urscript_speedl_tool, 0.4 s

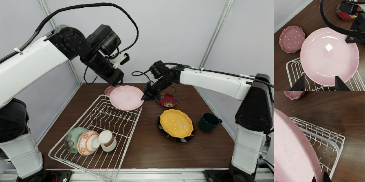R 37 402 417, -60 79 11, 79 61 -11, 6. L -90 255 391, 25 80 54, 77 17 -62, 43. Camera 582, 0 63 77, 100 0 0

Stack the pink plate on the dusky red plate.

speedl(in_tool([0.010, -0.038, 0.034, 0.19, 0.09, 0.13]), a=5) # right
rq_move(255) # right
speedl(in_tool([0.005, -0.125, 0.013, -0.03, -0.09, -0.37]), a=5) # left
rq_move(134) # left
